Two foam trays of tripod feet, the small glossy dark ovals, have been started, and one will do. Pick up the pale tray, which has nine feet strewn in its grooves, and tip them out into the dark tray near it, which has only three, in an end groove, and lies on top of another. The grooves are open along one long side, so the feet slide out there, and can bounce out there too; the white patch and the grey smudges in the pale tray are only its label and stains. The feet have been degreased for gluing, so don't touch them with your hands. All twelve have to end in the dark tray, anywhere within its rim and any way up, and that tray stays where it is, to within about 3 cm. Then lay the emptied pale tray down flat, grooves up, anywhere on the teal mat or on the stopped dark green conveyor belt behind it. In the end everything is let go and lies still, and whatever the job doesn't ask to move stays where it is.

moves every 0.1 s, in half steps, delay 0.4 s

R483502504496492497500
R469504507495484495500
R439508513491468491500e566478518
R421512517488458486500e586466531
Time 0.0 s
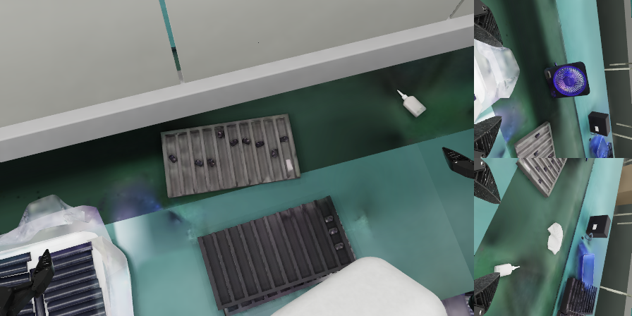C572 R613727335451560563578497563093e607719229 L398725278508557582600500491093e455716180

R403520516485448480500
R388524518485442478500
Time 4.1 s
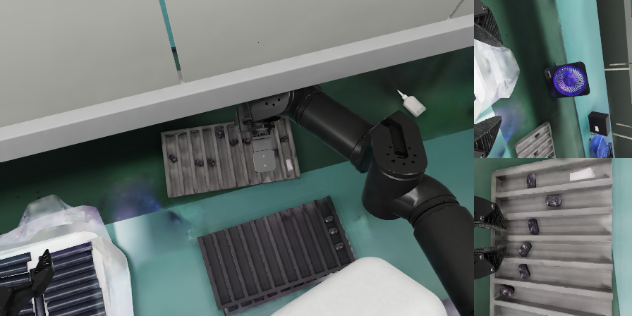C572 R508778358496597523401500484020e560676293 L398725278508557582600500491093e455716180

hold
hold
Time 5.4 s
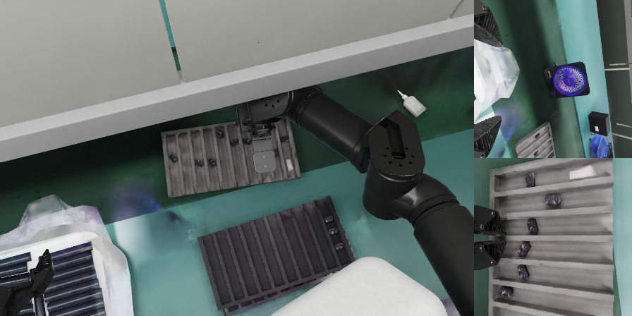C572 R508779357496597523401500484004e561676293 L398725278508557582600500491093e455716180

R513448470
R520460448504494503496
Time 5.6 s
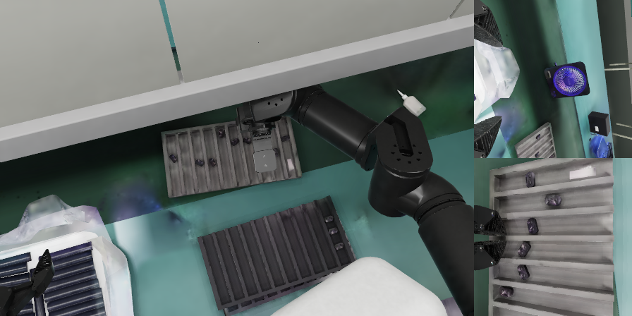C572 R509776357497597523401501484004e564675294 L398725278508557582600500491093e455716180

R520466434508490503496
R524470421513486506496
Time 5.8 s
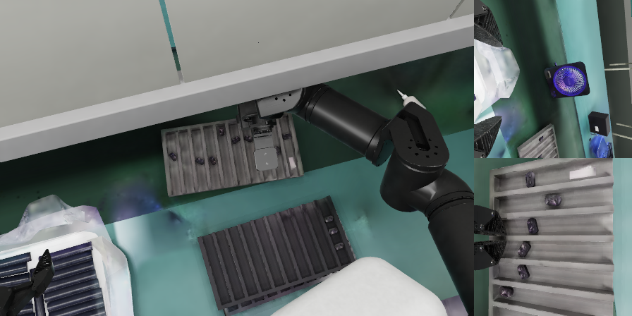C572 R509771357497597523401501484004e570675296 L398725278508557582600500491093e455716180

R525470415517484507496
R530472407519484507496
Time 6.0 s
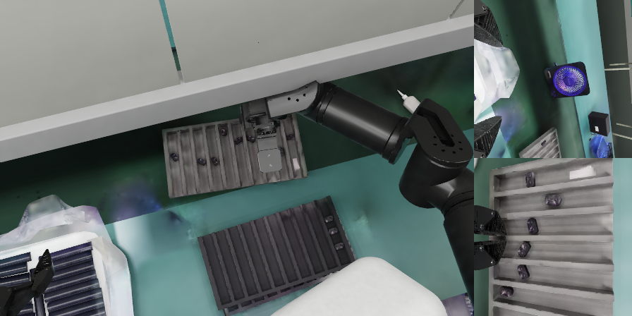C572 R511766354497597524401501484004e579676298 L398725278508557582600500491093e455716180

R528470407521484507496
R533478414519490507496
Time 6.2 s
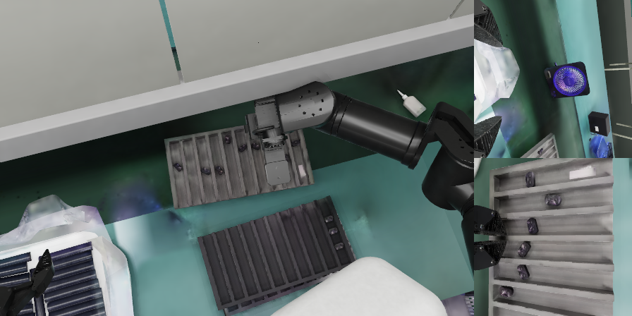C572 R514762347495596528402501481004e590678297 L398725278508557582600500491093e455716180

R534484420517494507496e569528456
R532494432512496504496e553524459
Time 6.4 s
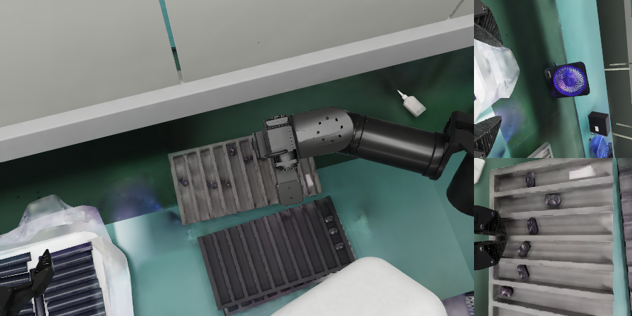C572 R516759339492594534403500476004e601681295 L398725278508557582600500491093e455716180

R527498443508500503496
R519500464506500503496
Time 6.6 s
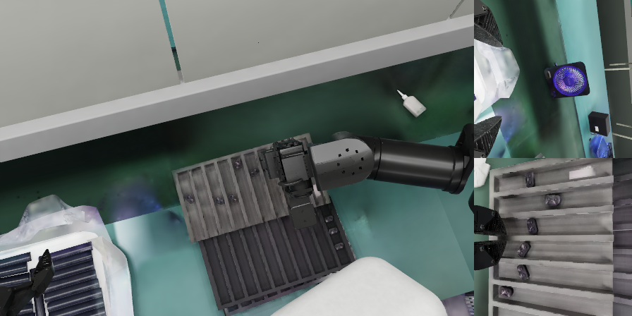C572 R519756331488590541404500471004e610683291 L398725278508557582600500491093e455716180

R515506470
R508502487
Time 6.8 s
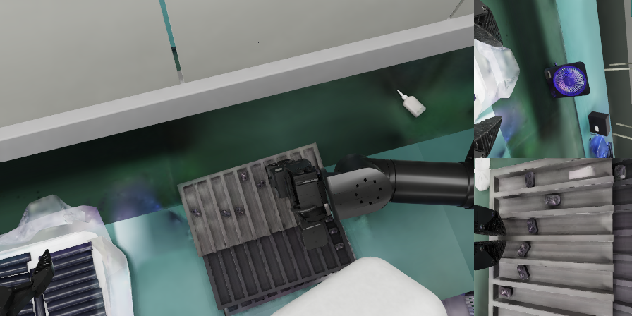C572 R523754324485587546405500469004e616685287 L398725278508557582600500491093e455716180

R505500495
hold
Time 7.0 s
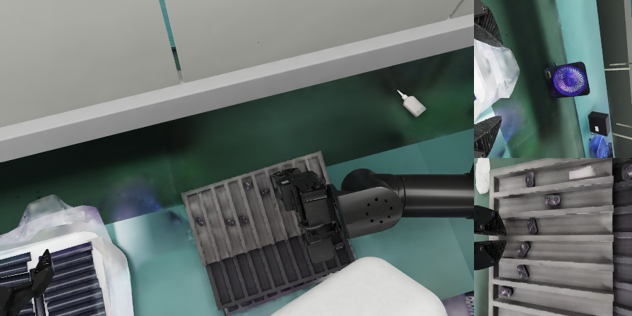C572 R525754319484586549405500469004e620686284 L398725278508557582600500491093e455716180

hold
hold
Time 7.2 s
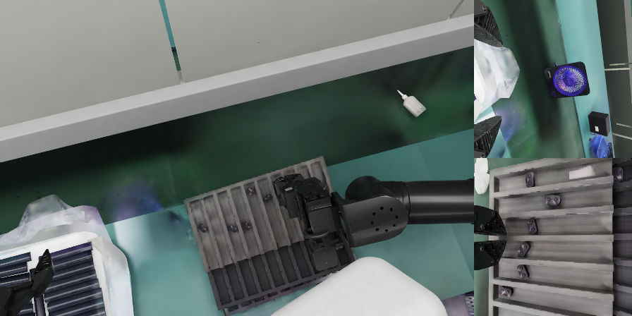C572 R526754317484586549405500469004e621687283 L398725278508557582600500491093e455716180

hold
hold
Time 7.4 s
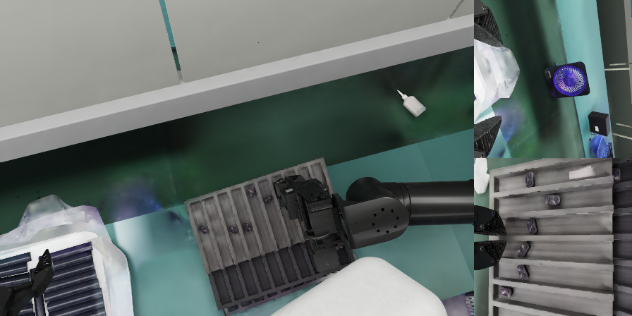C572 R526755316484586549405500469004e622687283 L398725278508557582600500491093e455716180

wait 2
R500498498508500503496
R501496496516500504496
R503492482517500507496
R505482477519500507496
R505480477518498505496
R504484476516498504496
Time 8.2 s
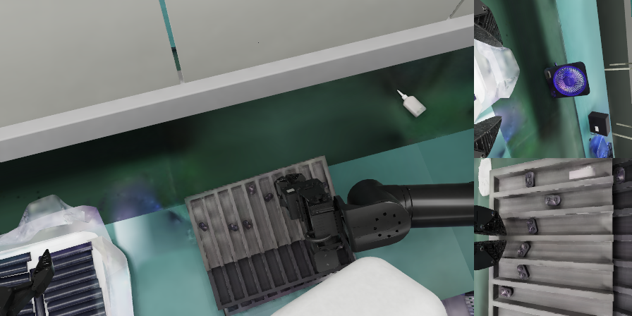C572 R527753317483583553405500469004e622687282 L398725278508557582600500491093e455716180

R505486481513500506496
R505492481512498504496
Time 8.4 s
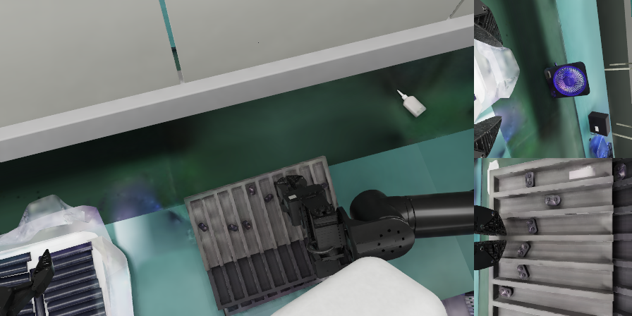C572 R527752316481578559405500470004e624688280 L398725278508557582600500491093e455716180

R504494486508498501496
R502496488506500503496
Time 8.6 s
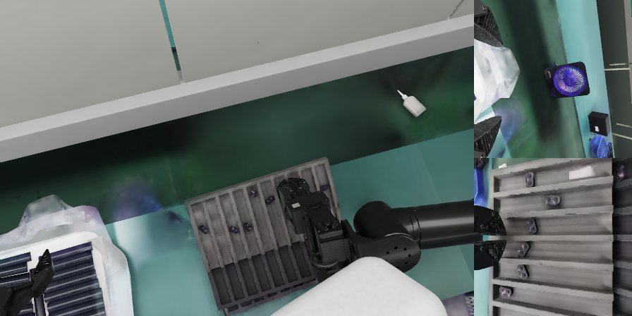C572 R527749314479574564405500469004e626689277 L398725278508557582600500491093e455716180

R501496492506500503496
R503500490
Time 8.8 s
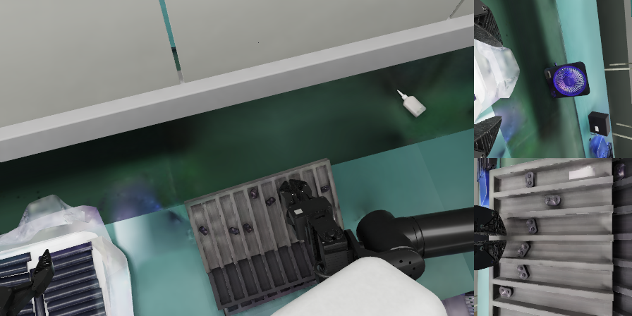C572 R528747313478570568405500469004e627690276 L398725278508557582600500491093e455716180

R503498492504500501496
R501496494
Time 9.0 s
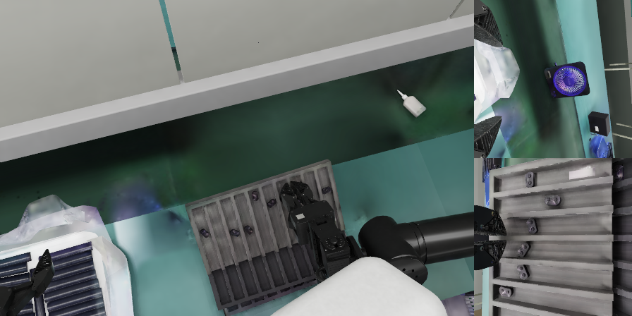C572 R528747312477568570405500469004e628690275 L398725278508557582600500491093e455716180

R501498490504500501496
R501496492506500503496
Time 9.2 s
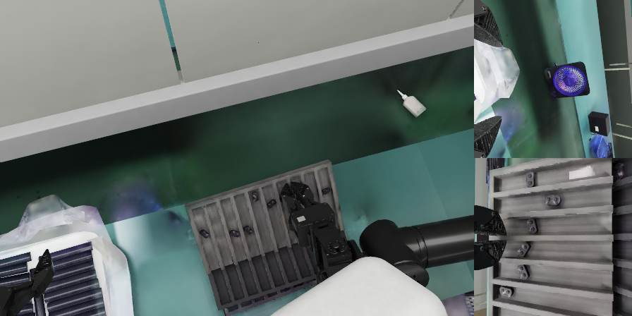C572 R528746311476566571405499469004e628691274 L398725278508557582600500491093e455716180

R501498490506498503496
R501500490
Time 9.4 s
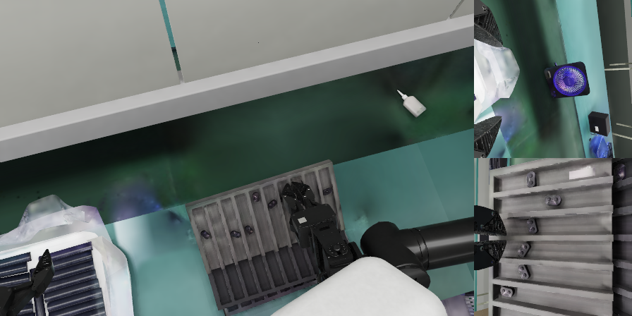C572 R529746311476565572405500469004e628691274 L398725278508557582600500491093e455716180

R501496490504500501496
R501494490508500501496e505512482
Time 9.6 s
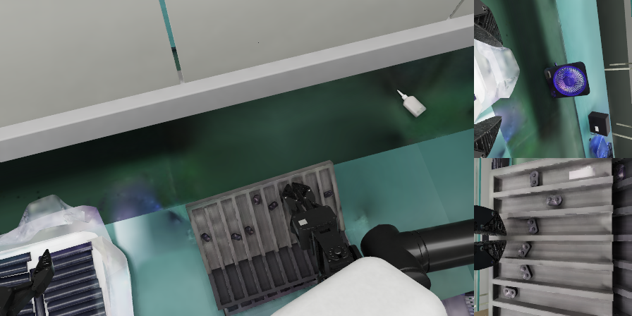C572 R529745311476563574405500470004e629691273 L398725278508557582600500491093e455716180

R500494486510500503496e505514479
R500494484510500503496
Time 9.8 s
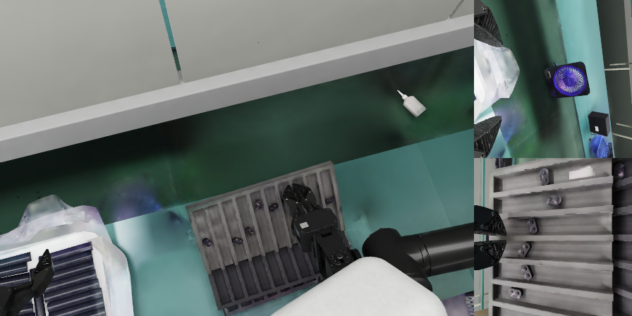C572 R529744310475561575405499469004e629692272 L398725278508557582600500491093e455716180

R501492482510498503496
R501494482508498503496
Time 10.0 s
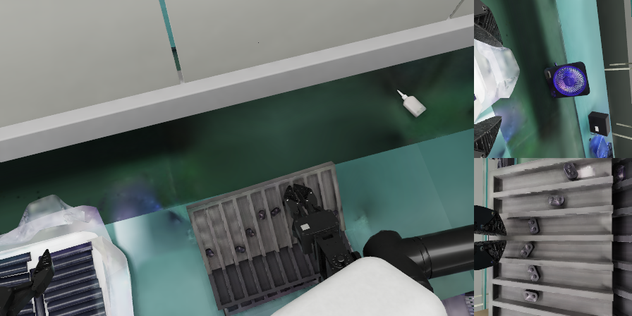C572 R529744310475559577405500469004e630692271 L398725278508557582600500491093e455716180

R502500488
R501504494
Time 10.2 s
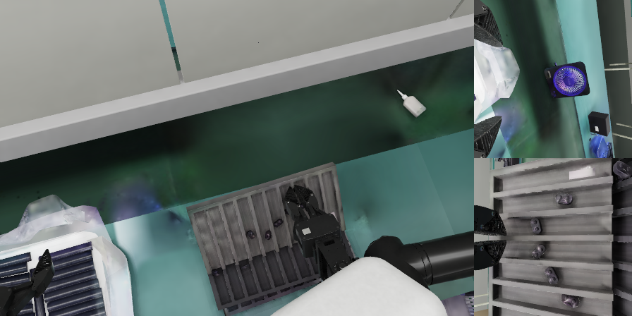C572 R530743309475556579405500470004e630693269 L398725278508557582600500491093e455716180

hold
hold
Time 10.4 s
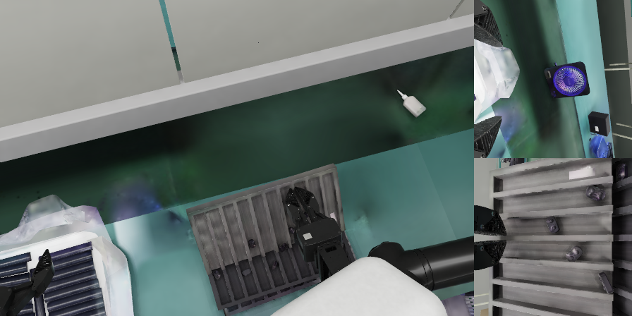C572 R530741307474553581405500469004e631694268 L398725278508557582600500491093e455716180

hold
hold
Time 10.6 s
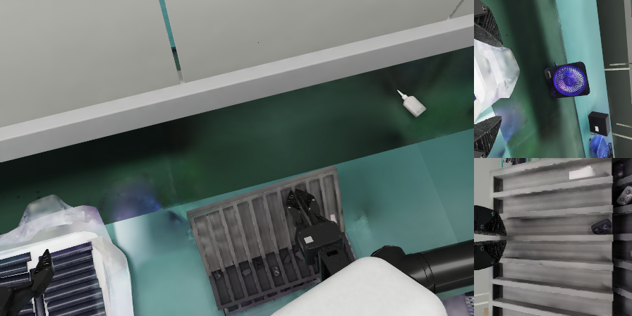C572 R530741306473552581405500469004e631694267 L398725278508557582600500491093e455716180

hold
hold
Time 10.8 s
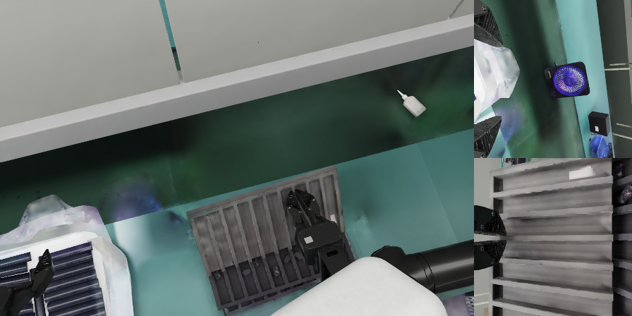C572 R530741306473552581405500469004e631694267 L398725278508557582600500491093e455716180

R496498512496500499496
R492494525490500497496
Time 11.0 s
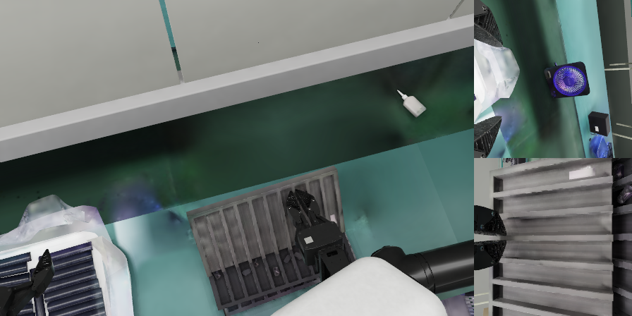C572 R530741306473552581405500469004e631694267 L398725278508557582600500491093e455716180

R484490554483500493496
R475492573479500495496
R469502599473502492496
R468518608465502489496
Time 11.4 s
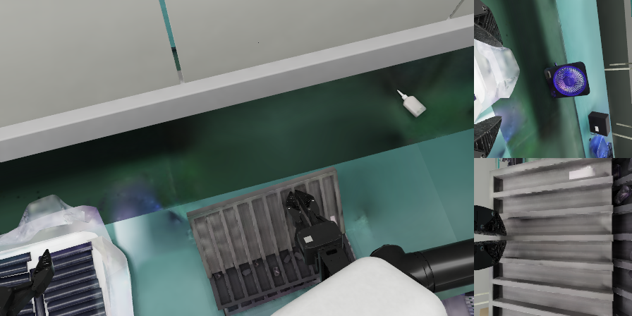C572 R530743307474555579405500469004e630694269 L398725278508557582600500491093e455716180

R464526620463502489496
R466534622463502489496e416478562
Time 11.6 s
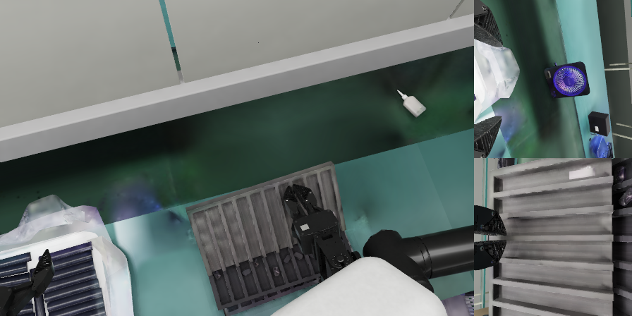C572 R528743311475562574405500469004e629692273 L398725278508557582600500491093e455716180

R466542618461502488496e398478560
R467546614461504488496
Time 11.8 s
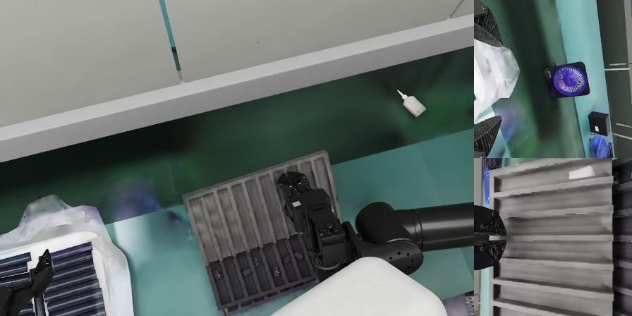C572 R525746319478573565405500468004e625689279 L398725278508557582600500491093e455716180

R470544607467504489496
R474544595473502490496
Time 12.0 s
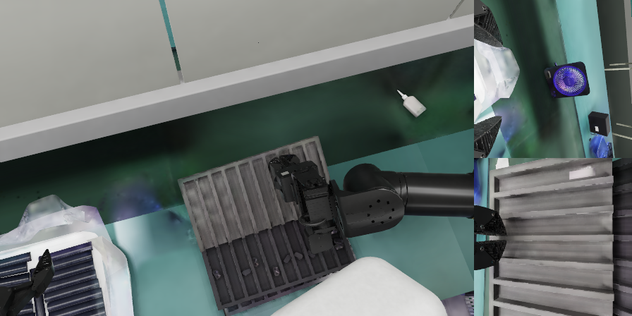C572 R522751330482582554405500468004e617686285 L398725278508557582600500491093e455716180

R483546576481502491496
R486544565489504494496
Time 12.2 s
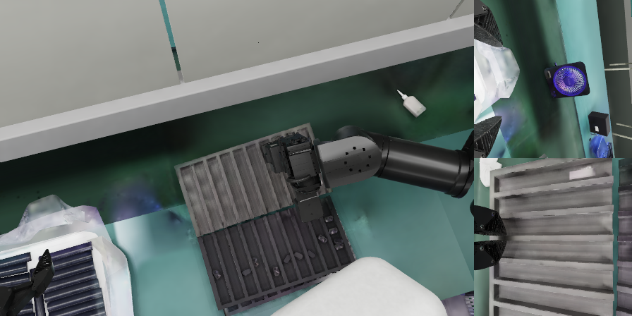C572 R519757341486590541405499468004e607684291 L398725278508557582600500491093e455716180

R494546542495502495496
R498542524
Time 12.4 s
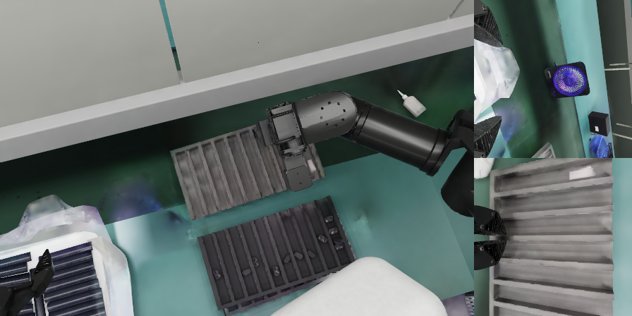C572 R515762350489595530405499468004e593680296 L398725278508557582600500491093e455716180

R503538508
R502532502
